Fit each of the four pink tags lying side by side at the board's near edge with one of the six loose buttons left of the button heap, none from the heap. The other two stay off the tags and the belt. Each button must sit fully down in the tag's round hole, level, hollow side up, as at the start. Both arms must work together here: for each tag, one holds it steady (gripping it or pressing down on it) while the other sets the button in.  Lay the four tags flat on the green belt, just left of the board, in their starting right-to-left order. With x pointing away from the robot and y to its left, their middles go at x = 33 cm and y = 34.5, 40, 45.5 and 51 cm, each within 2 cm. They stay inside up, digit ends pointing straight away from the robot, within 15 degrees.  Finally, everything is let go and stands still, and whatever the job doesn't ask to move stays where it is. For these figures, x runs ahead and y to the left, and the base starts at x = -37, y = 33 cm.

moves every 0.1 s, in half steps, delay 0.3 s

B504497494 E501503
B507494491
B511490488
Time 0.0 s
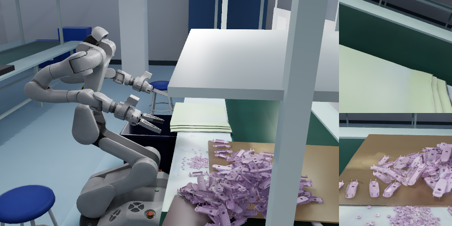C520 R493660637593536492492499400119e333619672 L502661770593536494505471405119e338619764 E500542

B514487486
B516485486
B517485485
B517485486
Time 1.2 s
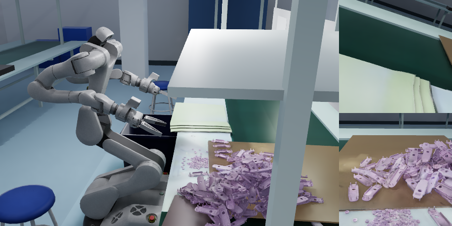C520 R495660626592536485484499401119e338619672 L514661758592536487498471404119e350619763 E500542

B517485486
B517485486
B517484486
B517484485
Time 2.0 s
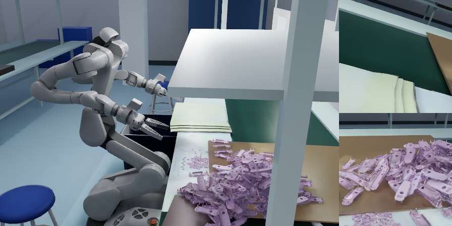C520 R497660616591536480479499402119e343619671 L523661747591536482492471405119e360619762 E500542

B517485486
B517485485
B517485485
B517485485
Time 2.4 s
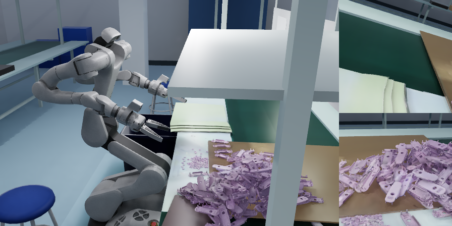C520 R497660611590536477476499403119e345619671 L528661741591536479490471405119e365619761 E500542

B517485485
B517484486
B517484486
B517484486
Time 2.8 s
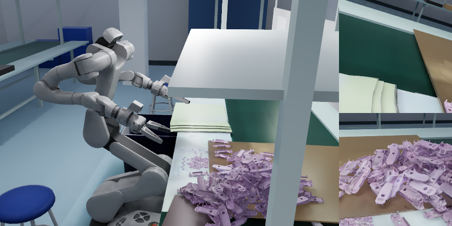C520 R498660606590536474473499404119e347619670 L532661735590536476487471405119e370619760 E500542

B517485485
B517485485
B517485485
B517485485
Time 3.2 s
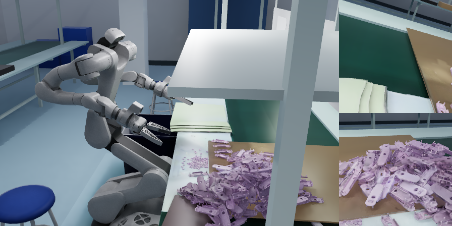C520 R498660601589536472470499405119e350619670 L536661728589536474484471406119e375619758 E500542

B517485486
B517485486
B517485486
B517485485
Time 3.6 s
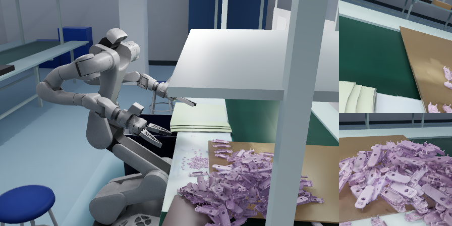C520 R498660596588536469467499406119e352619669 L540661722589536471481471406119e380619757 E500542

B518485485
B518485485
B518485485
B518485486
